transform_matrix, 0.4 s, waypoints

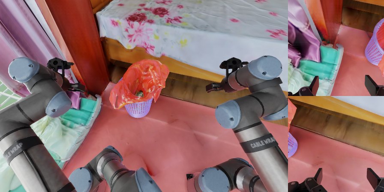R 379 -360 402, 46 0 -89, 2 -100 1, 88. L 368 360 418, 48 1 -88, 0 -100 -1, 88. Camera -99 6 969, 62 1 -79, 0 -100 -1
right matrix: 0.889 0.022 0.457 0.379 0.024 -1.000 0.003 -0.360 0.457 0.009 -0.890 0.402; gripper: 0.088
left matrix: 0.878 -0.002 0.478 0.368 -0.007 -1.000 0.008 0.360 0.478 -0.010 -0.878 0.418; gripper: 0.088

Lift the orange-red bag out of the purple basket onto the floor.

right matrix: 0.889 0.022 0.457 0.403 0.024 -1.000 0.003 -0.316 0.457 0.009 -0.890 0.396; gripper: 0.057
left matrix: 0.878 -0.002 0.478 0.384 -0.007 -1.000 0.008 0.331 0.478 -0.010 -0.878 0.412; gripper: 0.057
